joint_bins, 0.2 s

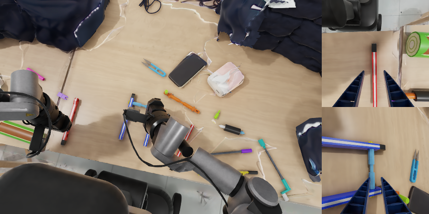R joints -36 -44 61 -112 158 -54 71, 371 -26 33, 44 39 -81, 88 0 48, 22. L joints -62 80 -86 -126 -101 -65 26, 204 263 62, -21 -1 -98, -4 100 0, 39. Camera 189 -120 911, 21 6 -98, 26 -97 0

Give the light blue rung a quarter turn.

144 130 129 124 163 135 135 54 128 128 128 128 128 128 128 101
